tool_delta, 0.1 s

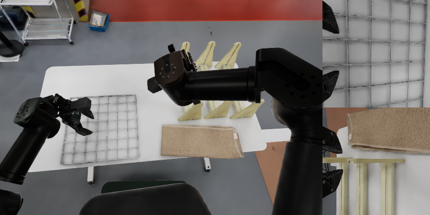R 198 621 365, 50 86 6, -12 0 99, 32. L -284 852 310, 39 92 -1, 10 -5 -99, 71. Camera 866, 7 89 45, 100 -7 0

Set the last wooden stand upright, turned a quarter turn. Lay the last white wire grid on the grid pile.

R500500500500500500501 L503501495500500500501
